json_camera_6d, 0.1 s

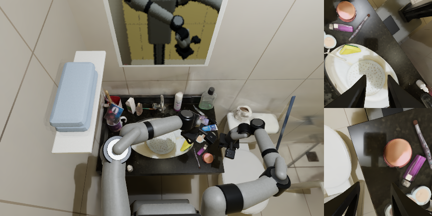R 330 227 1141, -21 68 70, -95 -31 1, 40. L 138 153 994, 3 68 73, -58 61 -54, 27. Camera 1196, 1 -49 -87
{"right": {"position": [0.330, 0.227, 1.141], "rotation": [-0.222, 0.666, -0.712, -0.952, -0.305, 0.011], "gripper": 0.040}, "left": {"position": [0.138, 0.153, 0.994], "rotation": [0.811, 0.413, -0.415, -0.585, 0.608, -0.537], "gripper": 0.027}}

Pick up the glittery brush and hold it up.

{"right": {"position": [0.331, 0.227, 1.141], "rotation": [-0.223, 0.666, -0.712, -0.952, -0.305, 0.012], "gripper": 0.041}, "left": {"position": [0.153, 0.171, 1.025], "rotation": [0.734, 0.495, -0.465, -0.679, 0.554, -0.481], "gripper": 0.028}}
